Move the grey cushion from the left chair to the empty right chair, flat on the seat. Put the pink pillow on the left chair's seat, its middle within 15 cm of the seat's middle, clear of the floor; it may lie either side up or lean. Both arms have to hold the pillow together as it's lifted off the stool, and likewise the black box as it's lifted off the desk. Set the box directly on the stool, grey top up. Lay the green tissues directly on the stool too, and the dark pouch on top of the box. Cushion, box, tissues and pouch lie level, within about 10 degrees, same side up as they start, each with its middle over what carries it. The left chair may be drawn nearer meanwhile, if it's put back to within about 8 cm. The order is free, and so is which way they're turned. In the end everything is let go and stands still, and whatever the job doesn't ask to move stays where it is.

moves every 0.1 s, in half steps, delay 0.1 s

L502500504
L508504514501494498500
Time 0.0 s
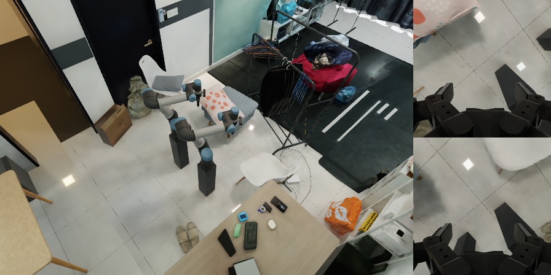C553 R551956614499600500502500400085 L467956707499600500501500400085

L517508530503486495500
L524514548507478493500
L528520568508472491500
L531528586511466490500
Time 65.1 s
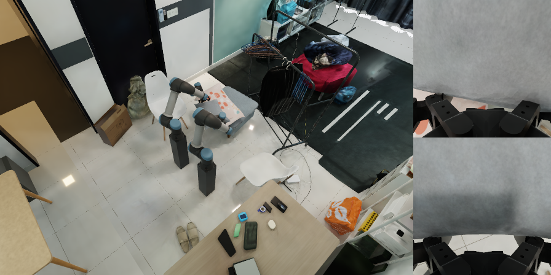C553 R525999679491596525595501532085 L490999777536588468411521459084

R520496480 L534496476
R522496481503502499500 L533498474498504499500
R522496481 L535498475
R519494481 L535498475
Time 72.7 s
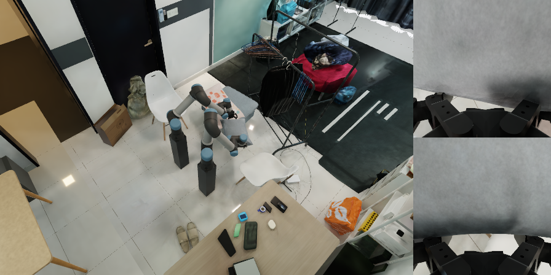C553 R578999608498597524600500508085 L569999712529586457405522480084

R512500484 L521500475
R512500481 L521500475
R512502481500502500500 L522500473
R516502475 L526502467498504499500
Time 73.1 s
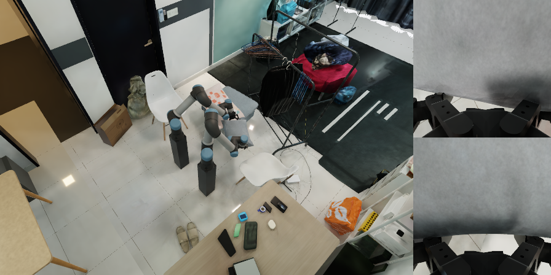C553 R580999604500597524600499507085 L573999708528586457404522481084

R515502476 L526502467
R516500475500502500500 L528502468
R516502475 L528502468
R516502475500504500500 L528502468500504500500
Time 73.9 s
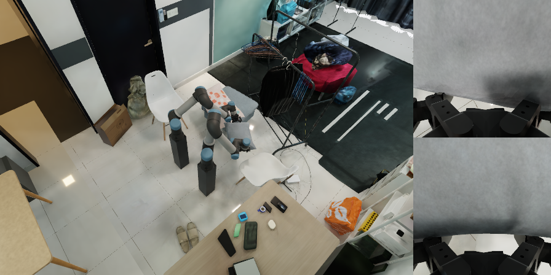C553 R585999596500597523600499504085 L580999700527586456404522484084

R516502475 L526502467
R516502475500504500500 L526502467498504499500
R516502475 L526502467
R515500476 L528502468
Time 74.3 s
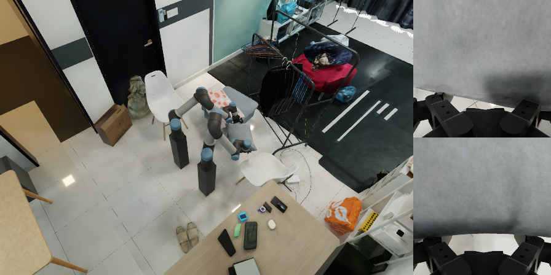C553 R587999592500597523600499503085 L584999696527585455404522485084

R515502476 L526502467500504500500
R516502475501502498500 L526500467
R512502481 L519500474
R512500481498502499500 L519500474
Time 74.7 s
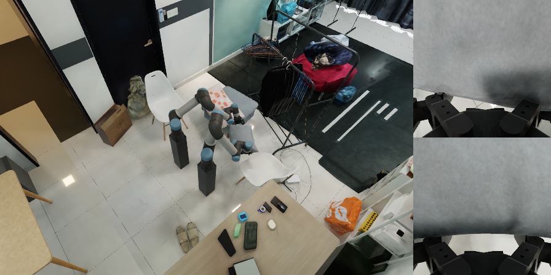C553 R590999588501597523600499502085 L588999692526585455403522486084

R512500481 L520502472498502499500
R516502475500502500500 L526502467
R516502475 L526502467498504499500
R516502475501504498500 L526500467
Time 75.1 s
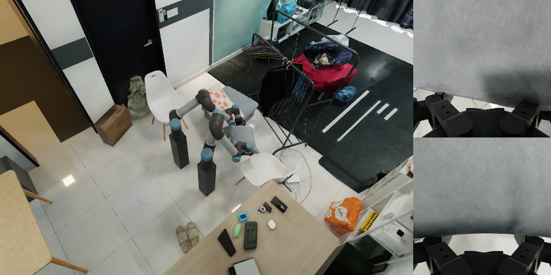C553 R592999585501597523600499501085 L591999688526585454403523487084

R515500476 L526502467
R516502475 L524502466500504500500
R516502475500502500500 L526502467
R512502481 L517500473
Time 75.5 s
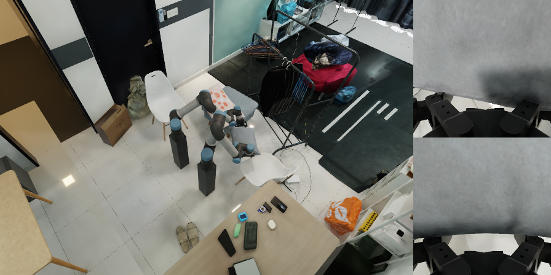C553 R595999580502597523600498499085 L595999684525585454403523488084

R511500483 L519500474
R512502481 L518502471498502499500
R516502475500502500500 L524502466
R514504474 L524504466498504499500
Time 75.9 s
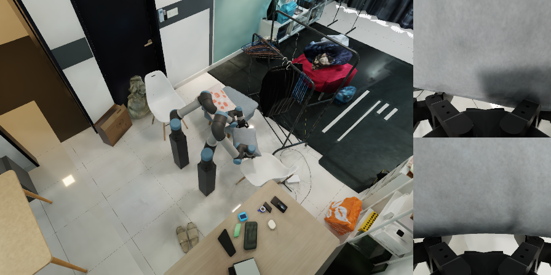C553 R597999577502597522600498499085 L598999681525585453403523489084

R514502474500504500500 L526502467
R513502475 L524502466
R516502475 L524502466499504502500
R516502475498502499500 L524502466
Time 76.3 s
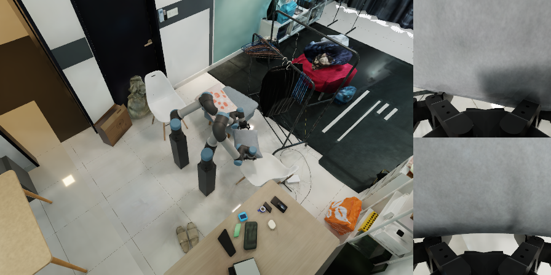C553 R599999572502597522600499497085 L603999676525585453403523490084

R512502481 L517502473
R511502483 L515502472
R513504480 L518502471498502499500
R516504475500502500500 L524504466
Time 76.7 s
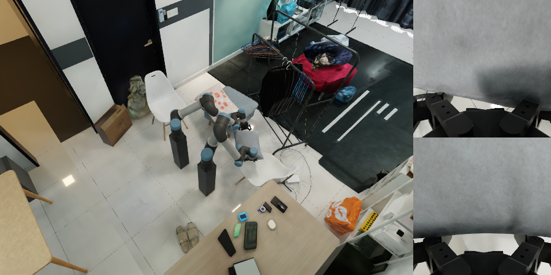C553 R601999569502598521600498496085 L605999673524585452403522491084

R516504475 L524504466498504499500
R516504475500504500500 L524504466
R514504474 L524504466
R514504474 L522504465500504500500
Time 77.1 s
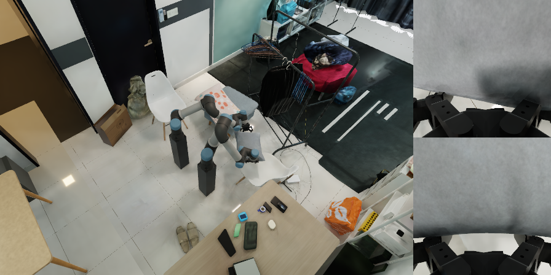C553 R604999565503598521600498495085 L610999669524584451403523492084

R516504475 L522504465
R512504481 L517502473
R511504483501502498500 L516504475
R510506480 L518504471
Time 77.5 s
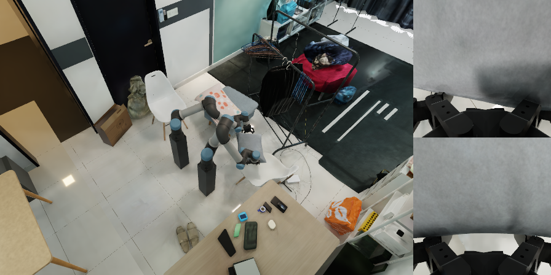C553 R606999561503598521600498494085 L613999665523584451403523494084

R516508475500504500500 L521506466500502500500
R516508475 L522506465
R516506475 L521508466499504502500
R516506475 L522508465
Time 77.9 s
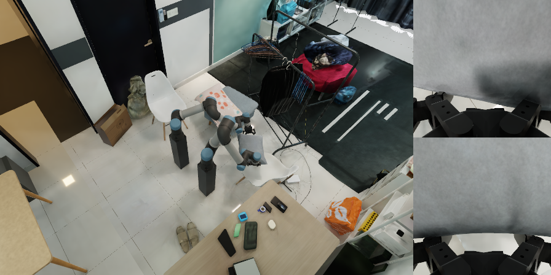C553 R609999557503598521600499492085 L616999661523584451403523494084

R516506475501502498500 L522506465
R516508475 L522506465498502499500
R511506483 L514504474
R511506483 L514506474
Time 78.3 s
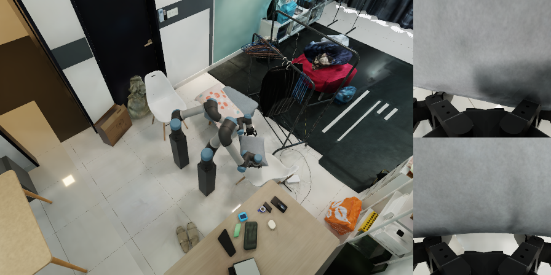C553 R611999553504598521600498492085 L620999656522584451403523495084

R512508481500502500500 L517506470500502500500
R516510475 L522510465
R516510475 L520510465500504500500
R516510475 L520510465
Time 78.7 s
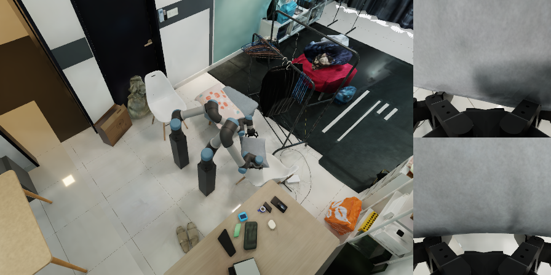C553 R613999550504598521600498491085 L623999653522584450403523496084

R516510475500502500500 L520510465
R516512475 L521510466
R516510475 L521510466
R512508481 L515506472500502500500
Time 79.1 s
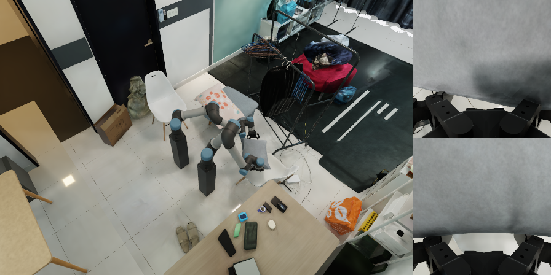C553 R616999546504598521599499490085 L627999649522584450403523497084

R512508481499502497500 L513506473
R512510481 L514508471
R515512476 L520512465500504500500
R516512475 L520512465
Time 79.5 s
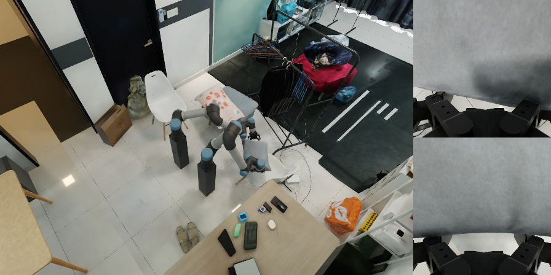C553 R619999542505598521599498489085 L630999645521584450403523498084

R514514474500502500500 L520512465
R514514474 L520512465
R515514476 L520512465
R514512478 L518510469
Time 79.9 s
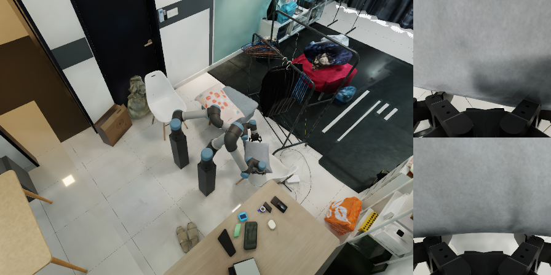C553 R621999538505598520599498488085 L633999641521584450403523499084

R511510483 L513508473499502502500
R510510485500502500500 L511508476
R509512486 L511510476
R509514486 L509512478
